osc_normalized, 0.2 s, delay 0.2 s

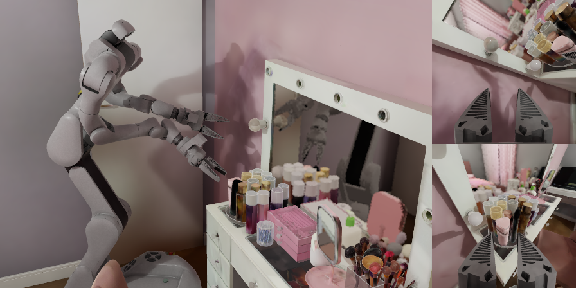R 418 57 169, 79 -23 -57, -27 -96 0, 67. L 417 260 326, 93 15 -34, -26 -38 -89, 78. Camera 591 -1830 1013, -10 93 -34, 99 10 0

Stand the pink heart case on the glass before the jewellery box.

[0.006, 0.015, -0.021, 0.000, 0.000, 0.000, -0.10, 0.003, -0.005, 0.000, -0.005, -0.003, -0.003, -0.34]
